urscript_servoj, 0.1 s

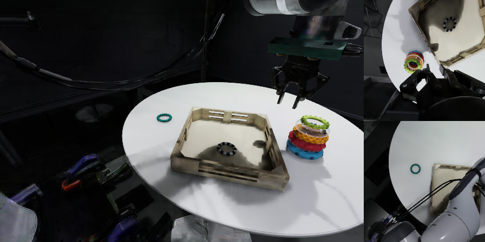R joints -12 42 -5 -80 3 120 -18, 707 -190 147, 0 1 -100, -5 100 1, 38. Camera 169 -328 361, 57 64 -52, 75 -66 0
servoj([-0.2048, 0.7335, -0.0848, -1.3878, 0.0508, 2.0984, -0.3223])
rq_move(145)

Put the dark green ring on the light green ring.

servoj([-0.1515, 0.6409, -0.0944, -1.5618, 0.0326, 2.1754, -0.2591])
rq_move(144)
